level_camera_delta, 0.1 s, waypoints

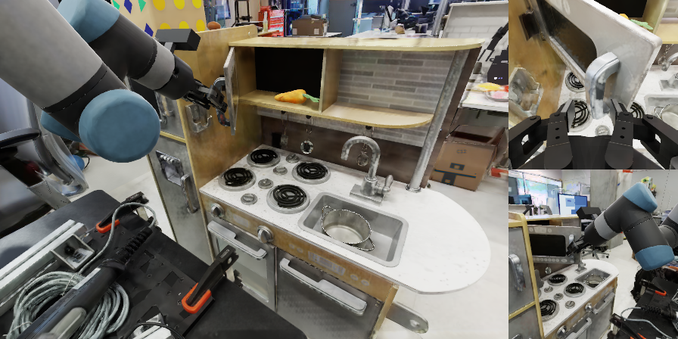R -106 182 565, 43 64 64, 83 0 -56, 42. Camera 571, -3 54 84, 100 5 0

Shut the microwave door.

R526501498500499500499
